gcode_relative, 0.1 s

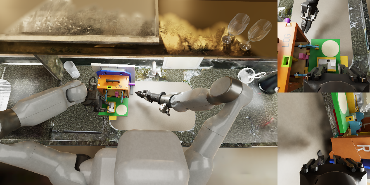R 446 -7 70, 34 77 -54, 27 47 84, 27. L 322 157 179, 2 -40 -92, -100 1 -2, 29. Camera 50 -5 1217, 33 -1 -94, 1 -100 1

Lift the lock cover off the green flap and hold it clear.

T1 G91 G1 X0.0 Y0.0 Z0.0 A0.0 B0.0 C0.0 S27.7
T2 G91 G1 X-1.0 Y1.1 Z0.1 A0.2 B0.1 C-0.7 S29.4
